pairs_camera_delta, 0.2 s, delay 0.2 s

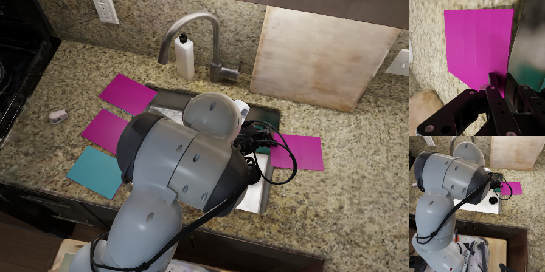R 229 27 1122, 82 30 49, -58 35 74, 12. Camera 1023, 0 -46 -89

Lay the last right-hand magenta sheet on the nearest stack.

position x=+0 y=-1 z=+0 rotation rx=+0.0 ry=+0.0 rz=+0.1 grip=-12
